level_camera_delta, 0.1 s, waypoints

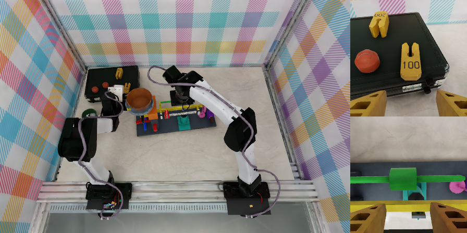R 17 786 534, -6 94 34, 99 1 14, 43. L -282 860 622, 8 40 91, 100 0 -8, 48. Camera 960, -1 87 50, 100 1 0

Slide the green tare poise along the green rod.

R496520511500501500501 L500500500501500500501
